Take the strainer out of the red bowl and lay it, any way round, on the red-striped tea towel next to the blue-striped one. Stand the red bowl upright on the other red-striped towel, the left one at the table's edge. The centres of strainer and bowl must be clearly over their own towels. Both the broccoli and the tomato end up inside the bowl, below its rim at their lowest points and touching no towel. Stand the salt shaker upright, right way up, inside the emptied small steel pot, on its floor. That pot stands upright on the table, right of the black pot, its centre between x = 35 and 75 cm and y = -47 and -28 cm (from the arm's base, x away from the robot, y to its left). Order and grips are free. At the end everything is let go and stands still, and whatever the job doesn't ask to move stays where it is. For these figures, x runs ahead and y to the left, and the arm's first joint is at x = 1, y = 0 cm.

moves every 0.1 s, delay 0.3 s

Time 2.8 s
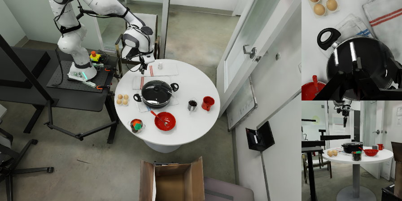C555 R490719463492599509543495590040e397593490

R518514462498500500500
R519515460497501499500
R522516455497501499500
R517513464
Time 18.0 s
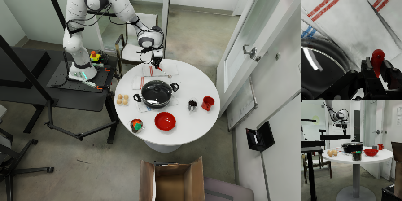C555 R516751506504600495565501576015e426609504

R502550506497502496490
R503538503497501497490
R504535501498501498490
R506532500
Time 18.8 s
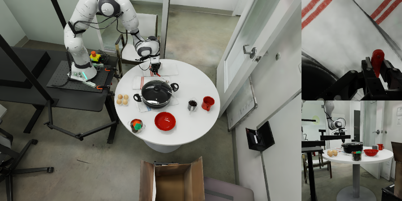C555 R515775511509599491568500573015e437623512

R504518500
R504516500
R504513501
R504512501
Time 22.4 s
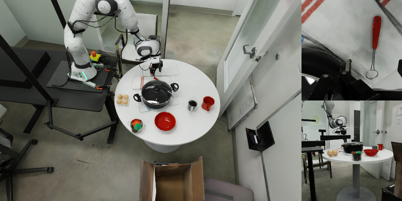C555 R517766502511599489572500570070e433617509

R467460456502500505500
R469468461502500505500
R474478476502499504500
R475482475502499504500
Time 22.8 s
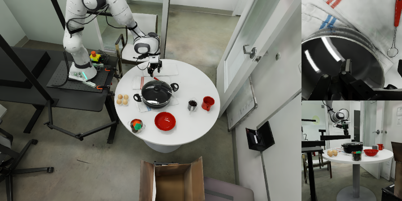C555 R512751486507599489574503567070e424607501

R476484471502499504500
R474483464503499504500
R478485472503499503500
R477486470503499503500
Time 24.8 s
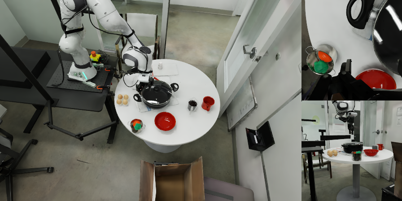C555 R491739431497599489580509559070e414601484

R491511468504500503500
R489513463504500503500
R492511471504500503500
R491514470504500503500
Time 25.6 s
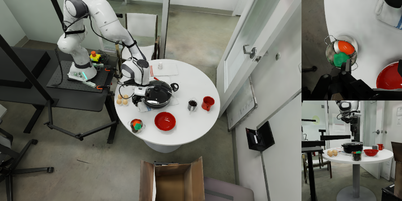C555 R485745410493599490582512556070e419607476

R494522471504500502500
R493526467504500502500
R495521475504500502500
R495525475504500502500
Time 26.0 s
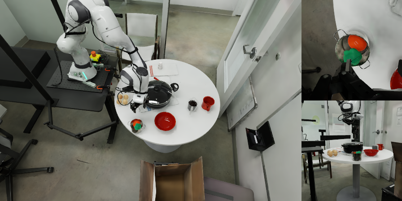C555 R481750400490599490582514555070e423611471

R496528478504500501500
R497529479504500501500
R498531485504499501500
R500530491504499500500
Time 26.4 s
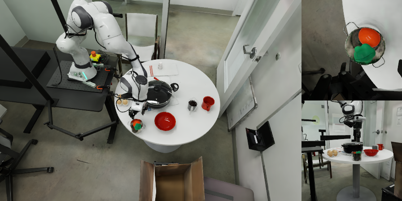C555 R478756391488599490583515553070e426617466

R502528497504498499500
R504520500504498498500
R505517501504498497500
R505514501503499497500
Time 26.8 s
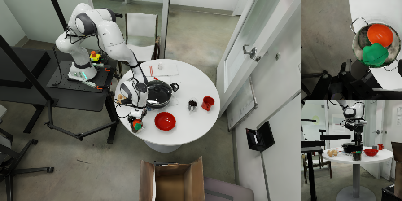C555 R476764386485598491583517552070e430623462

R504512502503499497500
R504512502503499497500
R503513503503499498500
R503513503503498498500
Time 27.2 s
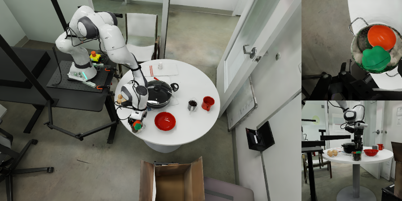C555 R476769386485598491583517553070e431626461

R503513503503499497500
R504510503503499497500
R504506502503499497500
R504504502503499497500
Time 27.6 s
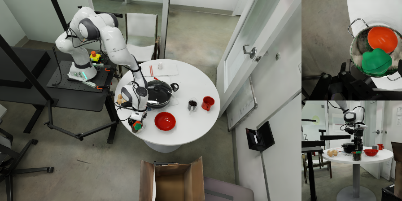C555 R476772386485598491583518553070e432628460

R504502502504499497500
R504502502504499498500
R503502503504499498500
R502502502503499498500
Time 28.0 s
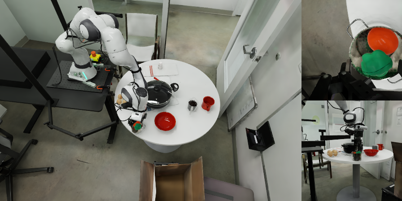C555 R476774386485598491583517553070e433629460

R501502502
R500501502
hold
hold
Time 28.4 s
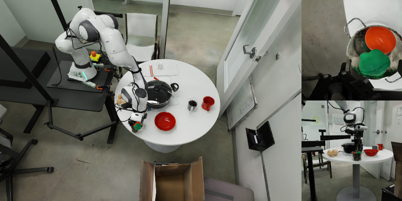C555 R477774386487599493583514553070e432629458

hold
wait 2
R499500500500502501486
R499500501499505500486
R499503500499505500490
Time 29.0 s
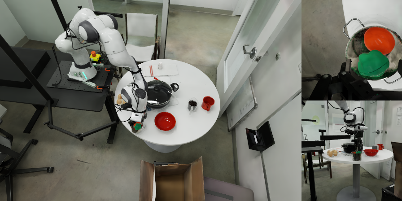C555 R477774387488599494583513554070e432629458

R498506500499504501500
R498506499499503501500
R499508498
R500508497
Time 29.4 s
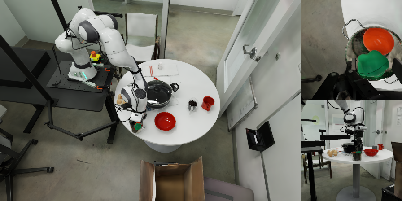C555 R477775387488599495584513553056e432630458

R501508497
R500509497
R500509497
R500508496
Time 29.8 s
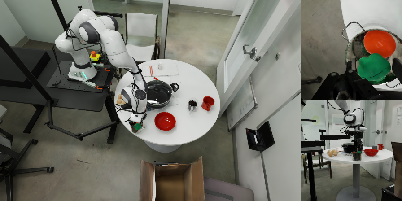C555 R476776387488599495584513552056e432631457

R500509497
R499510498
R499509498498502499500
R500507497498502499500
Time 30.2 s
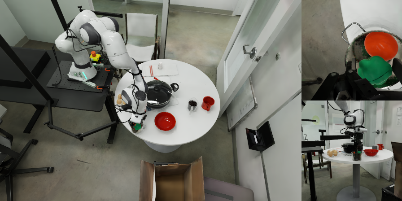C555 R476778387487599495584514552056e433632457

R501505497498502499500
R501504497498502499500
R501503497498502499500
R501503497498502499500
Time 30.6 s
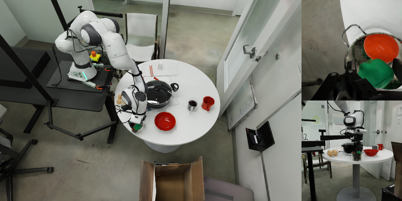C555 R475780387486599496584514552056e434633457

R501503497498502499500
R501503497
R500503498
R500502499
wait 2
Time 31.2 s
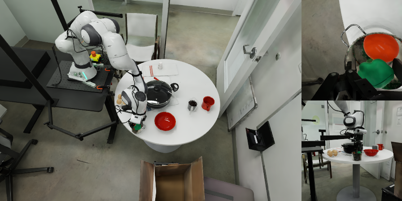C555 R476781387487599495585514551056e434634457

hold
hold
R500499500500499500460
R500499500500499500460
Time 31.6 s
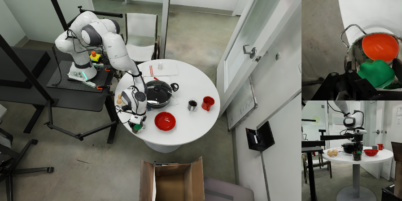C555 R476781387487599494585514550056e434634456

R500499500500499500460
R498500501500500500460
R498499501500500500460
R498499501500499500460
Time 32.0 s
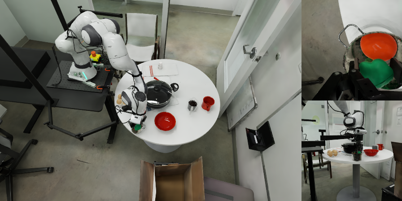C555 R476781386488599494585514550049e434634456

R498499501
R498499501
R499499501
R499499501
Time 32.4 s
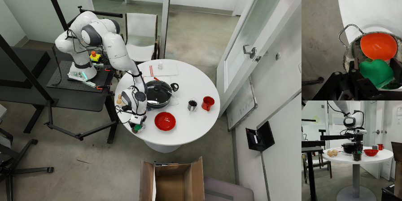C555 R476781386488599494585514550049e434634456

R497495504
R495491506
R496484507
R497477508
R500467507
R501460508
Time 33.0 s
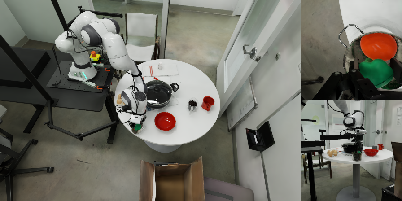C555 R476781387488599494585514551049e434634457

R502454509
R500451510
R497462508
R495474507501502503490
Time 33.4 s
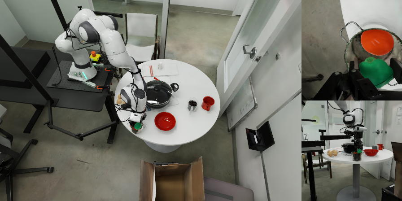C555 R477775387489599493585513551049e432629458

R493486506501502503490
R493493505500502503490
R493495504500502503490
R495494504500502502490
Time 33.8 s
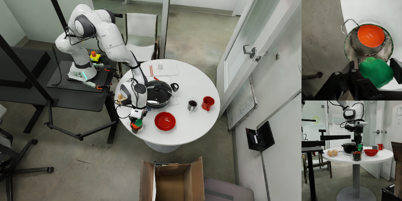C555 R478766388490599493585512552049e429623460

R497494503
R499494503
R499496502
R499498501
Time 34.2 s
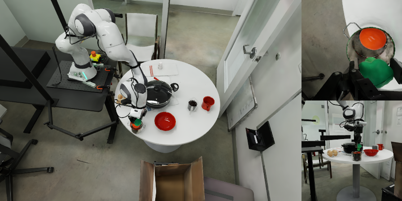C555 R477765388488599494585513551049e429623461

hold
hold
hold
hold
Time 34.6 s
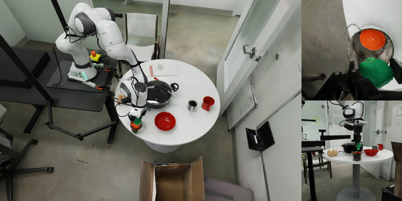C555 R476764389487599494585514550049e429622462

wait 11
R517502500500499498490
R532504501500499496490
R531504500500499496490
R538506499499499496490
R542509497499500495490
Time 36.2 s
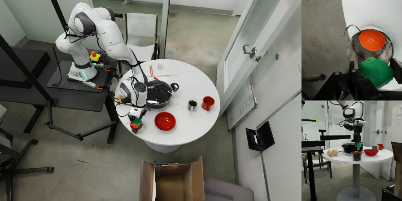C555 R477763390488599494586513550049e429622463

R547511497499500495490
R552512497499501494490
R554513497499501494490
R554513496499501494490
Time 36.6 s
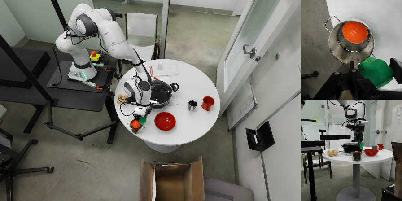C555 R486763391492600494585509551049e430623463

R554513496499501494490
R555513496499501494490
R554513496499501494490
R554515497499501494490
